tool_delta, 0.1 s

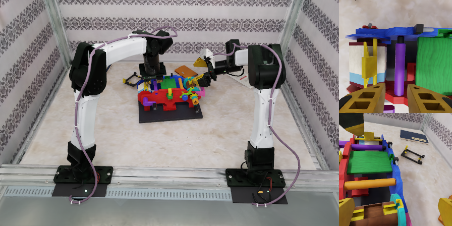R 113 668 962, -93 34 17, 12 -18 98, 88. L -65 668 901, 1 93 36, 99 -6 13, 20. Camera 820, 0 69 73, 100 0 0

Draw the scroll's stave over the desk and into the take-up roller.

R500500500500500500499 L502503494499501500499
